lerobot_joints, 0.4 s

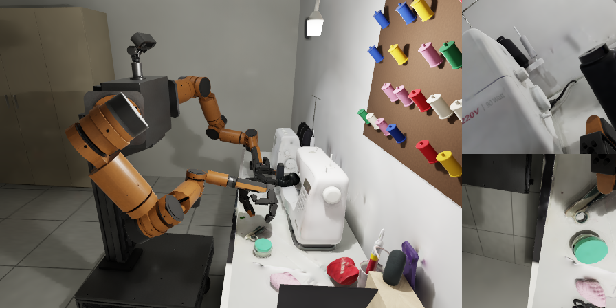R joints 124 -91 20 72 -48 -87 -109, 469 -232 87, -4 -27 -96, -84 53 -11, 52, tips -96 -74 149, -104 -126 153, -81 -145 152, -37 -90 42, -19 -109 35. L joints -94 -71 -99 79 -87 -67 -6, 565 252 61, 95 19 -27, 22 -97 12, 87, tips -96 66 156, -130 157 152, -105 177 150, -37 91 42, -19 109 34. Camera 456 -1215 715, -10 93 -34, 99 10 0
{"right_j1.pos": 124.5, "right_j2.pos": -91.0, "right_j3.pos": 19.5, "right_j4.pos": 71.9, "right_j5.pos": -47.9, "right_j6.pos": -86.9, "right_j7.pos": -109.3, "right_grip.pos": 35, "right_thumb_x.pos": -96.2, "right_thumb_y.pos": -73.9, "right_thumb_z.pos": 149.0, "right_index_x.pos": -104.0, "right_index_y.pos": -125.8, "right_index_z.pos": 153.2, "right_middle_x.pos": -80.8, "right_middle_y.pos": -144.9, "right_middle_z.pos": 151.5, "right_ring_x.pos": -37.4, "right_ring_y.pos": -90.4, "right_ring_z.pos": 42.2, "right_little_x.pos": -18.8, "right_little_y.pos": -109.0, "right_little_z.pos": 34.8, "left_j1.pos": -93.9, "left_j2.pos": -71.1, "left_j3.pos": -98.7, "left_j4.pos": 78.6, "left_j5.pos": -86.7, "left_j6.pos": -67.0, "left_j7.pos": -5.9, "left_grip.pos": 58, "left_thumb_x.pos": -96.3, "left_thumb_y.pos": 66.0, "left_thumb_z.pos": 155.7, "left_index_x.pos": -129.5, "left_index_y.pos": 156.8, "left_index_z.pos": 152.1, "left_middle_x.pos": -105.5, "left_middle_y.pos": 177.2, "left_middle_z.pos": 149.9, "left_ring_x.pos": -37.0, "left_ring_y.pos": 90.7, "left_ring_z.pos": 42.4, "left_little_x.pos": -18.8, "left_little_y.pos": 109.2, "left_little_z.pos": 34.0}

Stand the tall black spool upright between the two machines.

{"right_j1.pos": 124.5, "right_j2.pos": -91.0, "right_j3.pos": 19.5, "right_j4.pos": 71.9, "right_j5.pos": -47.9, "right_j6.pos": -86.9, "right_j7.pos": -109.3, "right_grip.pos": 35, "right_thumb_x.pos": -96.9, "right_thumb_y.pos": -73.6, "right_thumb_z.pos": 149.3, "right_index_x.pos": -104.1, "right_index_y.pos": -125.8, "right_index_z.pos": 153.2, "right_middle_x.pos": -81.0, "right_middle_y.pos": -145.3, "right_middle_z.pos": 151.7, "right_ring_x.pos": -37.8, "right_ring_y.pos": -90.7, "right_ring_z.pos": 41.6, "right_little_x.pos": -18.9, "right_little_y.pos": -109.1, "right_little_z.pos": 34.8, "left_j1.pos": -96.9, "left_j2.pos": -71.1, "left_j3.pos": -98.8, "left_j4.pos": 72.4, "left_j5.pos": -87.4, "left_j6.pos": -67.8, "left_j7.pos": -2.4, "left_grip.pos": 57, "left_thumb_x.pos": -96.2, "left_thumb_y.pos": 66.1, "left_thumb_z.pos": 155.6, "left_index_x.pos": -129.7, "left_index_y.pos": 157.1, "left_index_z.pos": 152.0, "left_middle_x.pos": -105.7, "left_middle_y.pos": 177.5, "left_middle_z.pos": 149.8, "left_ring_x.pos": -36.9, "left_ring_y.pos": 90.7, "left_ring_z.pos": 42.7, "left_little_x.pos": -19.0, "left_little_y.pos": 109.4, "left_little_z.pos": 33.7}
